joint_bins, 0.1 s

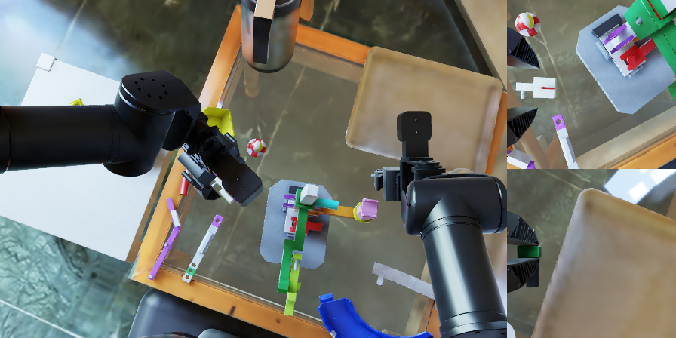R joints -26 -7 31 -44 -15 45 7, 433 -173 29, 26 12 -96, 36 -93 -2, 14. L joints -45 35 -94 -77 -10 12 -46, 315 119 86, -13 -22 -97, -88 48 1, 44. Camera 172 16 1086, 18 6 -98, 31 -95 0

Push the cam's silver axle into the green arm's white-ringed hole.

128 128 128 127 128 128 128 0 128 128 128 128 128 128 128 123
